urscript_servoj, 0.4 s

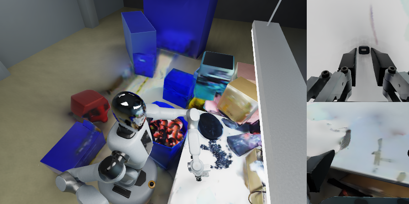R joints -119 72 71 135 26 -28 -32, 300 -337 179, 80 21 -57, 24 -97 -1, 98. L joints -15 -63 76 -90 -149 -5 -70, 498 98 25, 24 10 -97, 39 -92 0, 23. Camera 309 -410 1347, -26 64 -72, 93 38 0
servoj([-2.0822, 1.2619, 1.2369, 2.3621, 0.4454, -0.4912, -0.5624]) # right
rq_move(0) # right
servoj([-0.2535, -1.0935, 1.3191, -1.5744, -2.6083, -0.0792, -1.2255]) # left
rq_move(197) # left

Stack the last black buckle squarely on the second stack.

servoj([-0.2654, -1.0874, 1.3121, -1.5891, -2.6157, -0.0781, -1.2391]) # left
rq_move(194) # left
